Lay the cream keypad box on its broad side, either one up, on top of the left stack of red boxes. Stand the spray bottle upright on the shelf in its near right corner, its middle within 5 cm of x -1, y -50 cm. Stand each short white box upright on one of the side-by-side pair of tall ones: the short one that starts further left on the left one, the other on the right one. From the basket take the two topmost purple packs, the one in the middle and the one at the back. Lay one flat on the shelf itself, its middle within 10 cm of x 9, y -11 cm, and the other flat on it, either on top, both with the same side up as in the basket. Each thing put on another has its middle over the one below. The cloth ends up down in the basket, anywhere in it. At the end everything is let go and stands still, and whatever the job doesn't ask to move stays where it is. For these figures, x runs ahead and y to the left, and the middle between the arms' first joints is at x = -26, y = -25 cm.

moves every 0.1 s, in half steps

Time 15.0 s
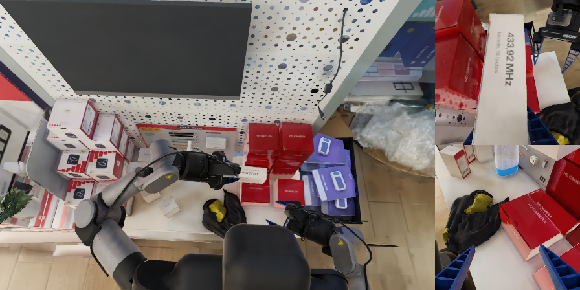C566 R554763296432560542553500585080e607728200 L519716319580559509493524403032e412698282

L493476492509502495490
L492476494509504495490
L494474495511504496490
L494472495512502494490
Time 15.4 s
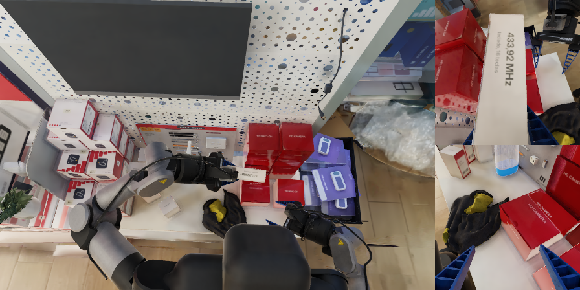C566 R554763296432560542553500585080e607728200 L518711318582556511491532406032e410697280

L492472494512502494490
L492472494512502494490
L494474495511502496490
L494476495512504494490
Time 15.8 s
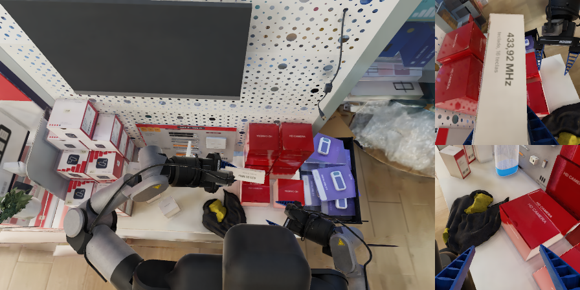C566 R554763296432560542553500585080e607728200 L517705316584552513490540409032e407696278

L494474495515504494490
L494472495515502494490
L494470495515504494490
L495476496512504494490
